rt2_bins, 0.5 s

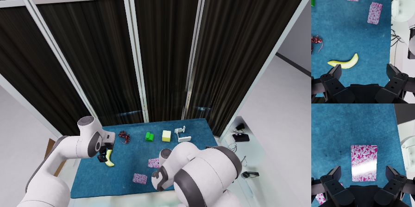R 273 -112 38, -3 1 -100, -97 26 3, 85. L 330 246 312, -1 -1 -100, -100 2 1, 85. Camera -46 -65 1108, 70 -1 -71, -4 -100 -4

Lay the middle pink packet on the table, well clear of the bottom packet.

0 128 107 193 128 128 128 0 128 128 128 128 128 128 0
